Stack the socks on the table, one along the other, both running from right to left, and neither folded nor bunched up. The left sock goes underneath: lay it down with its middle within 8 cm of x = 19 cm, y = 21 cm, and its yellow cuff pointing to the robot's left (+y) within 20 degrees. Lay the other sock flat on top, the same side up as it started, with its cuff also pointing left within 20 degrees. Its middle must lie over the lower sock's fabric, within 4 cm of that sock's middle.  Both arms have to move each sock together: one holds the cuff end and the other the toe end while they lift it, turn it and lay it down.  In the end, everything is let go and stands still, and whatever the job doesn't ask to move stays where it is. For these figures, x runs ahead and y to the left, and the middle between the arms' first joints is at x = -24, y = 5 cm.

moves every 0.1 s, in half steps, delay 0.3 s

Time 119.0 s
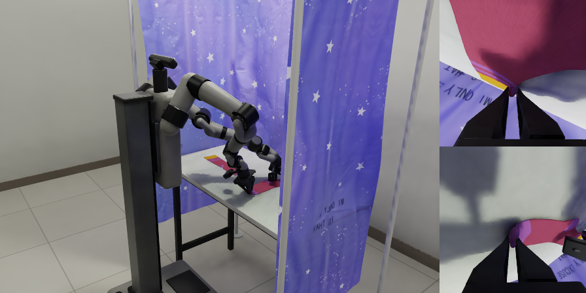C520 R536701654530595514552472581010e524591590 L588701700559578521429536561013e479623695

R494488498 L489484501499496502490
R489486491500488500490 L466480517500488500490
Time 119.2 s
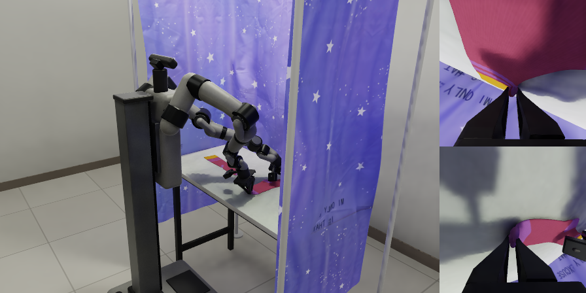C520 R536701654530595514552472581010e524591590 L588701700559578521429536561013e479623696

R483482489500478500490 L449476531502478497490
R482482491502474501490 L435482540503476500490
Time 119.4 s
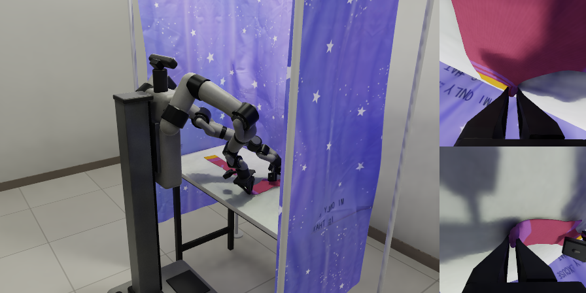C520 R536701653529595513552473581010e524590590 L586701698557580521428536560013e476624698

R485484496503476500491 L437490537500476500490
R485490493500484500491 L453492521500482500490
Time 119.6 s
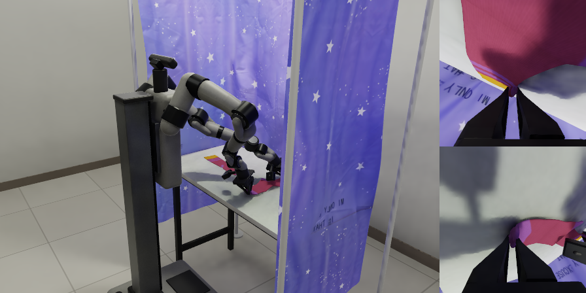C520 R534700651528595515546473585010e523588588 L581699700556579525424536555013e471627705

R490504497500492500491 L477494507500492500514
R495514503 L496490502500498497513
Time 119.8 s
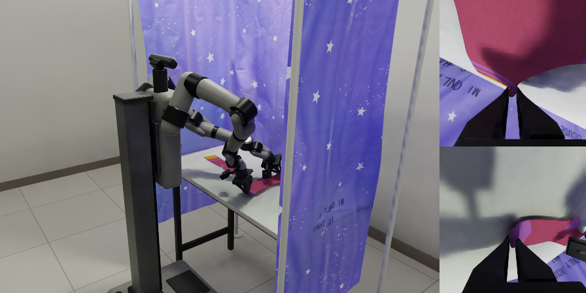C520 R533698650527594518538472588010e522585587 L575697705553579531420535548013e465630711

R498510506 L515488504500504497529
R499506502 L525490507500508497519
